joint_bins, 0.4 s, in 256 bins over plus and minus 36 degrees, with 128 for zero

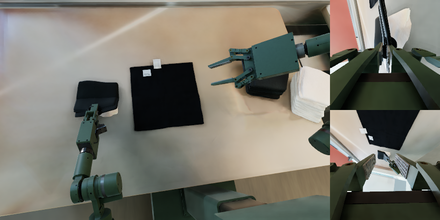R joints 156 -112 60 75 46 -95 -36, 468 56 281, 13 70 -70, -97 -4 -22, 49. L joints -62 -98 91 -136 2 51 97, 465 476 58, 84 0 -55, -55 0 -84, 9. Camera 214 308 774, 29 -15 -95, -13 -99 12

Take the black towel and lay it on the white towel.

128 128 128 128 128 128 128 150 133 127 127 130 126 117 131 0
